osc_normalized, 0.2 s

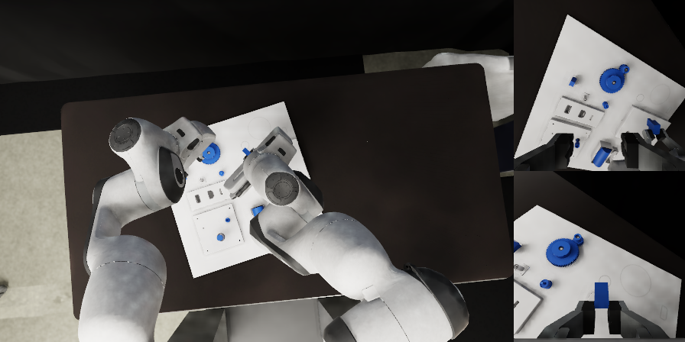R 563 21 93, 38 20 -90, 65 -75 11, 11. L 544 167 162, -13 -29 -95, 63 -76 15, 43. Camera 402 23 1285, 10 -1 -99, -10 -99 0

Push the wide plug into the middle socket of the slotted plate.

[-0.041, 0.054, 0.001, -0.030, 0.012, 0.066, 0.82, 0.031, -0.229, -0.083, -0.042, 0.031, 0.099, -0.07]
